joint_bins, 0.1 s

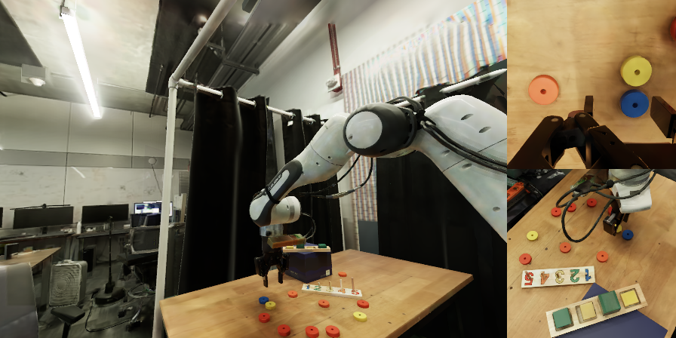R joints 21 26 -12 -102 8 128 2, 645 120 69, 0 2 -100, -3 100 2, 56. Camera -62 505 381, 90 -42 14, -41 -91 -5

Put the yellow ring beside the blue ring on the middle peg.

128 129 129 128 129 129 127 170
